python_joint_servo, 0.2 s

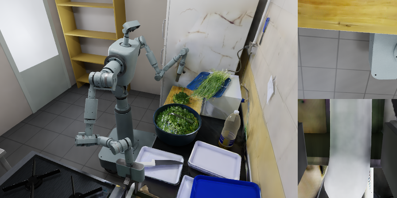R joints 104 -55 -47 -99 20 112 62, 310 -757 69, 9 -19 -98, -98 15 -12, 46. L joints -128 -90 100 -114 -13 150 -19, 428 411 175, -18 -1 -98, -1 -100 1, 88. Base. Head -17 49. Camera 528 -1262 1045, -19 80 -56, 97 23 0
right.servo_j([1.823, -0.964, -0.826, -1.719, 0.352, 1.958, 1.085])
right.gripper.move(0.046)
left.servo_j([-2.243, -1.573, 1.750, -1.985, -0.233, 2.612, -0.333])
left.gripper.move(0.088)
base.move(0.000, 0.000, 0.000)
head.move(-0.299, 0.849)

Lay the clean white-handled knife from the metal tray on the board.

right.servo_j([1.817, -0.967, -0.818, -1.715, 0.357, 1.956, 1.076])
right.gripper.move(0.001)
